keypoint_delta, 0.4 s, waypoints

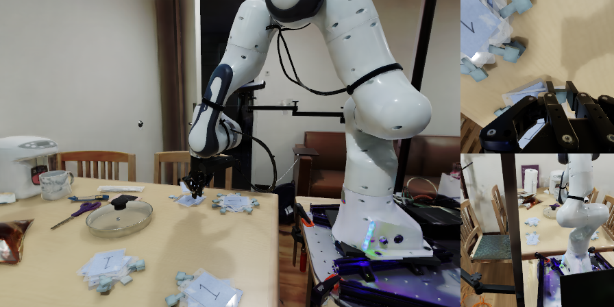R -123 355 829, -14 98 17, -70 2 -71, 21. Camera 417, 0 23 97, 100 -1 0

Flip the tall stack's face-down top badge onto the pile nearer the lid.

R498534501485501486513500516
